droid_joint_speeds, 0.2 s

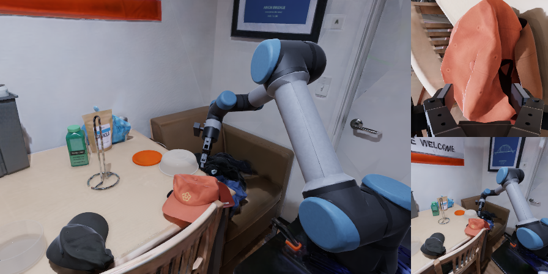R joints -200 -42 77 -80 -64 -72, 605 42 139, -44 62 -65, 47 -46 -76, 60. Camera -55 636 666, 67 -61 -42, -65 -76 7

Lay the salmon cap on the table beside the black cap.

[0.05, 0.00, 0.19, -0.22, 0.04, 0.04, 0.30]
